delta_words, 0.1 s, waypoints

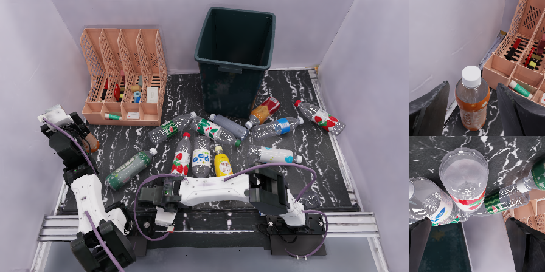R -117 851 315, -12 88 45, -97 -19 13, 85. L -476 691 467, -52 1 85, 85 0 52, 55. Camera 954, -1 86 51, 100 2 0

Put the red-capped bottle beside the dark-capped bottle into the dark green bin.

R right 5 away 2 tipright 2 open 1 L right 1 tipaway 0 open 1
